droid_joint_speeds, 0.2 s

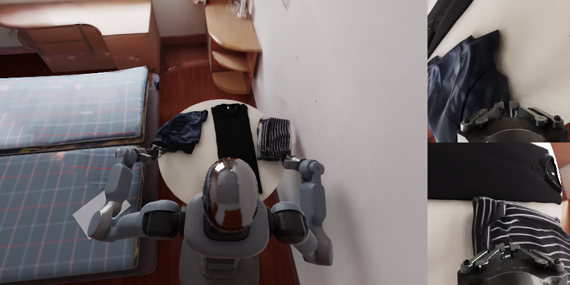R joints -73 57 49 115 -34 3 -66, 455 -320 85, 64 29 -71, 76 -10 64, 8. L joints 61 -36 -27 -87 20 -28 51, 494 348 17, 49 -50 -71, -75 17 -64, 10. Camera -128 34 1257, 48 1 -88, 2 -100 0

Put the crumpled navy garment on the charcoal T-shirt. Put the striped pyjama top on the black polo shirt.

[0.00, -0.01, -0.01, 0.02, 0.00, 0.00, 0.02, 1.00, 0.00, 0.00, 0.00, 0.00, 0.00, 0.00, 0.00, 1.00]
